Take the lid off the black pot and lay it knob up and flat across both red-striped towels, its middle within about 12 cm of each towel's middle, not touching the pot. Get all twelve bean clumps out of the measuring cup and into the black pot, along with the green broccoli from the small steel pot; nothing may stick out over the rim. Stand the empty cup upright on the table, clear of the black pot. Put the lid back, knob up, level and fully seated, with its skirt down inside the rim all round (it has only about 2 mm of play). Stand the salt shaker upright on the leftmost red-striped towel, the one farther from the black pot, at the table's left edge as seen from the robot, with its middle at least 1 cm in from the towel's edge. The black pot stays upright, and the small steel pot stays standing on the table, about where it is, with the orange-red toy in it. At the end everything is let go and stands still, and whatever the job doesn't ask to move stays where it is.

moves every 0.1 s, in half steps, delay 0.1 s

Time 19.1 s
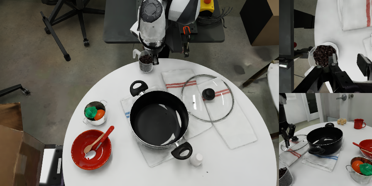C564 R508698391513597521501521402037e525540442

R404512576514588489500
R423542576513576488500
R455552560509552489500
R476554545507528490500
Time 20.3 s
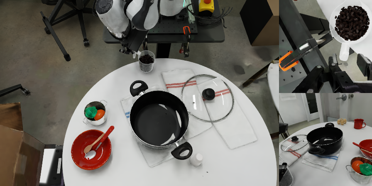C564 R489709412529594520452532419037e515545434

R499502484494498497500
R500502486496498496500
R499502490
R499502493
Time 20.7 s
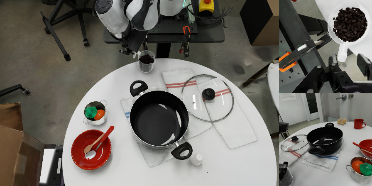C564 R489709411529594519452531418037e515545434

hold
hold
R504498502
R504498502
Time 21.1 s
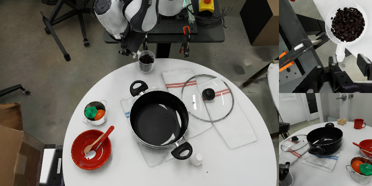C564 R488709410530594518453531417037e514546433

R504498502
hold
hold
hold
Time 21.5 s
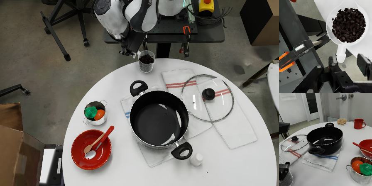C564 R489709410530593518453532417037e514546433

hold
R500502503499502501500
R501508507
R504518513499504501500
R505528520500506500500
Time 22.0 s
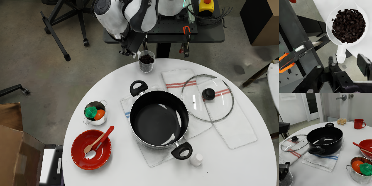C564 R489709410531593518452531418037e514546433

R507534521
R504538518
R504540516
R504540513500498506500
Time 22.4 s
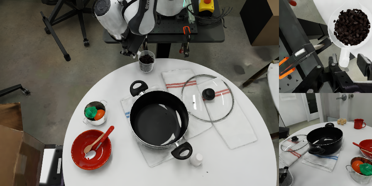C564 R491713412534593517451533419037e513548429

R501538510498496507500
R498536507497496506500
R492530500490490504500
R486524494483484502500
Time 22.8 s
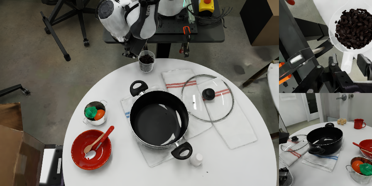C564 R493718412533593516452531418037e511551426

R479516487475478499500
R478510483470474498500
R476508481468472495500
R476506481466472494500
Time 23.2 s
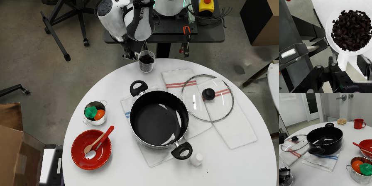C564 R491719410535593506463520409037e506552427

R478506483466472491500
R479508484468474489500
R485508487472478488500
R489508488479482490500
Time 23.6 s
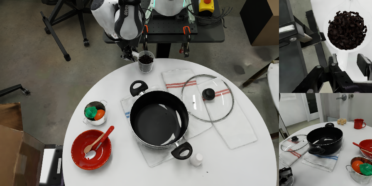C564 R488719407540591495476505403037e500553430

R494508494487488493500
R500506497494494497500
R503506500
R504506502
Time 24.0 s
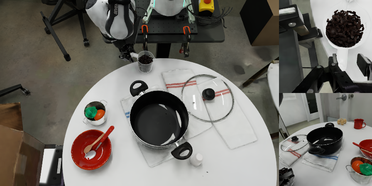C564 R487720405543590492481500402037e497554431

R503506503
R500504506
R498504504
R496502504
